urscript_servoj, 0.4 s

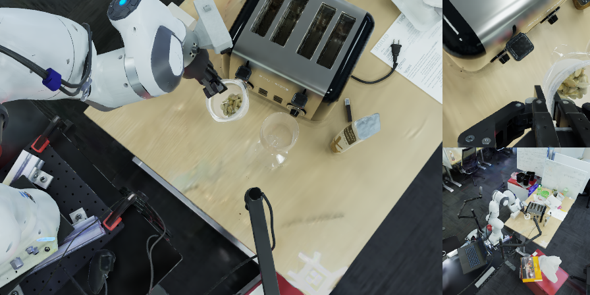R joints 0 8 -10 -144 -62 158 -111, 502 -106 183, 24 -40 -88, -40 -87 29, 11. Camera 226 -383 1312, 16 15 -98, 70 -71 0
servoj([0.0081, 0.1440, -0.1717, -2.5052, -1.0881, 2.7640, -1.9457])
rq_move(224)

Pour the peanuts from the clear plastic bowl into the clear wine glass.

servoj([0.0601, 0.1359, -0.2065, -2.4201, -1.4880, 2.6949, -1.5217])
rq_move(223)
